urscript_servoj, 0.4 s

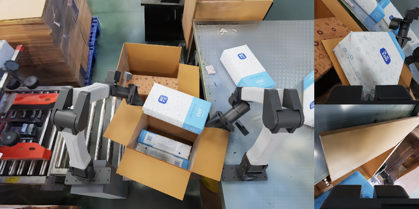R joints 0 110 56 -73 -45 94, 210 -198 393, -42 71 -57, -78 5 63, 0. L joints -15 115 67 -12 63 9, 331 109 377, -1 -92 -39, -68 -28 67, 0. Camera -122 46 1212, 48 -1 -88, -2 -100 0
servoj([0.0033, 1.9150, 0.9853, -1.2702, -0.7895, 1.6396]) # right
rq_move(255) # right
servoj([-0.2581, 2.0022, 1.1764, -0.2173, 1.1008, 0.1653]) # left
rq_move(255) # left

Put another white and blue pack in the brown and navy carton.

servoj([0.0023, 1.9193, 0.9920, -1.2198, -0.7405, 1.6676]) # right
servoj([-0.2679, 2.0127, 1.1862, -0.2627, 1.1420, 0.1814]) # left
